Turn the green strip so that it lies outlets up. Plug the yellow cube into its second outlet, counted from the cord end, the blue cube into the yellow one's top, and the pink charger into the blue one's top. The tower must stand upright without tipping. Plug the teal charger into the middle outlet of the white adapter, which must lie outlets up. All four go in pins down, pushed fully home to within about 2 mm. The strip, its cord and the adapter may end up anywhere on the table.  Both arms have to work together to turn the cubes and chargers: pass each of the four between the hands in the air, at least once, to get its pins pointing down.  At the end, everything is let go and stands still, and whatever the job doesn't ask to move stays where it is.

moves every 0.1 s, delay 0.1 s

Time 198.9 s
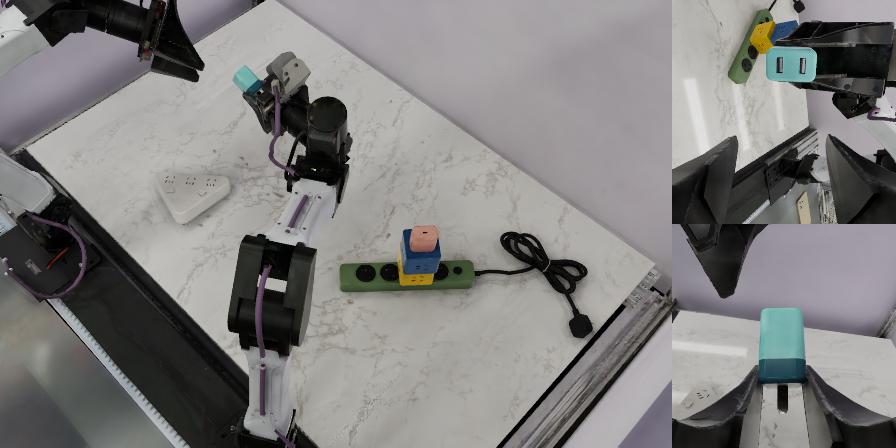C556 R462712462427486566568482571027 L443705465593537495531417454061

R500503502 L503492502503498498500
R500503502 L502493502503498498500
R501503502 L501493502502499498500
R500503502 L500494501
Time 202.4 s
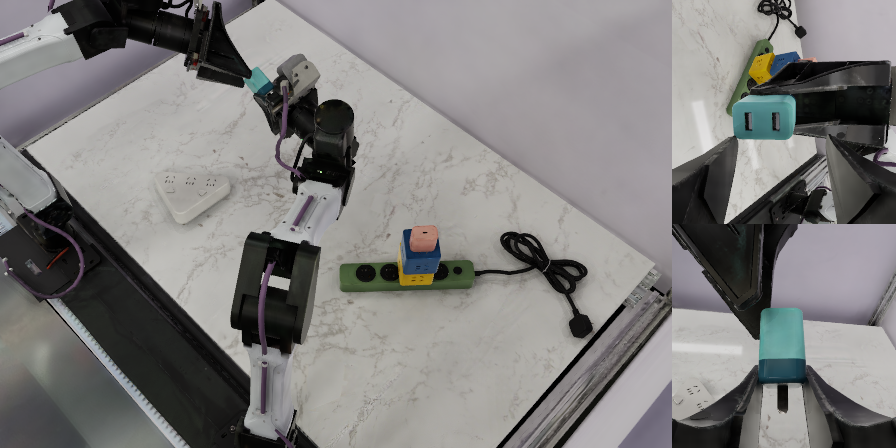C556 R466715464430486570572485568027 L462708465594534501529419449061

R489491494502496499490 L505512496498502502500
R489491494502496499490 L505511496498502502500
R489491494502496499490 L504511496498502502500
R489491494502496499490 L504511496498502502500
R489491494502496499490 L504511496498502502500
R489491494502496499490 L505511496498502502500
R489491495502496499490 L505511496498502502500
R489491495502496499490 L504511496498502502500
R489491495502496499490 L504511496498502502500
R489491495502496499490 L506510496498502501500
R489491495502496499490 L507509497498502500500
R489491495502496499490 L510509498497503499500
R489491495503496499490 L512509499496503498500
R489490495503496499490 L514511501496504497500
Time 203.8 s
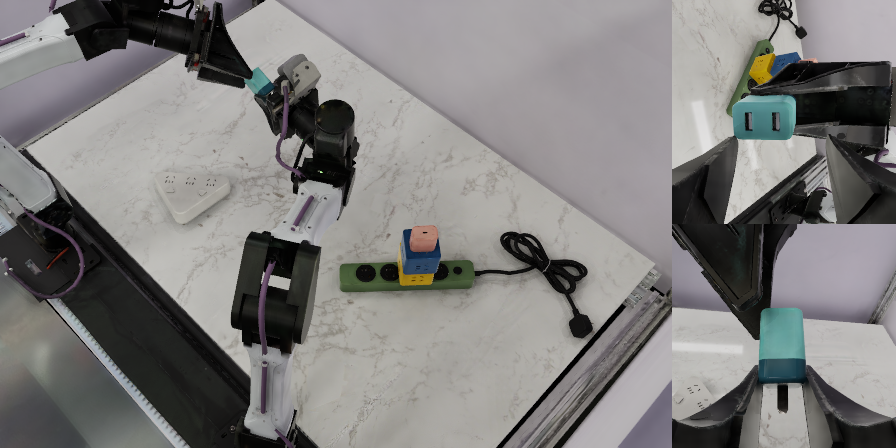C556 R467715464431487571572485568027 L462709465594534501529419449061

R488490494503495499490 L516512503495504497500
R486491494503495499490 L515514503495504497500
R484491493503494499490 L513513503495504498500
R482491493503493499490 L511514502496503499500
